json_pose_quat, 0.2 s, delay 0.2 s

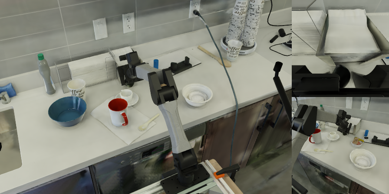R 623 -24 17, 77 -2 -64, -3 -100 0, 73. Camera -475 401 921, 68 -33 -65, -44 -90 -1
{"arm": {"position": [0.623, -0.024, 0.017], "rotation": [0.006, 0.904, -0.016, 0.427], "gripper": 0.073}}

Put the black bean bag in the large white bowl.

{"arm": {"position": [0.627, -0.025, 0.023], "rotation": [0.005, 0.900, -0.016, 0.435], "gripper": 0.061}}
